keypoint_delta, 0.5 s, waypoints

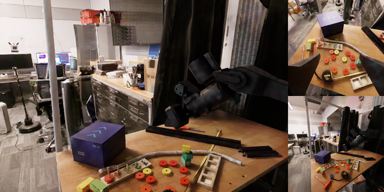R 100 233 544, -53 65 54, 72 2 69, 86. Camera 506, -1 27 96, 100 2 0

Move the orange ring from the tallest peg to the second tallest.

R350585544511519486511520486
